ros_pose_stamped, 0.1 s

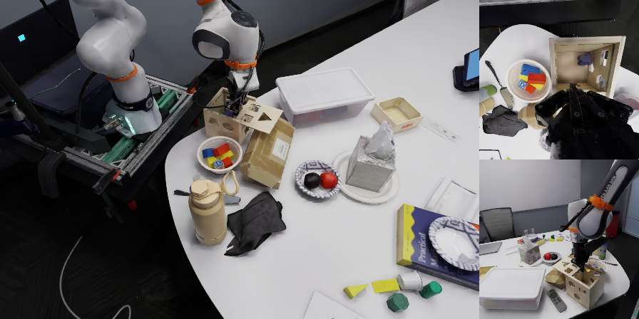R 332 114 129, -9 2 -100, 7 100 1, 0. Camera 662 -571 834, -26 56 -79, 91 42 0
pose: {position: {x: 0.3319, y: 0.1137, z: 0.1285}, orientation: {x: -0.034, y: -0.998, z: -0.009, w: 0.045}}
gripper: {position: 0.0000}

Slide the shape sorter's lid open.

pose: {position: {x: 0.3384, y: 0.1030, z: 0.1297}, orientation: {x: -0.021, y: -0.998, z: 0.000, w: 0.051}}
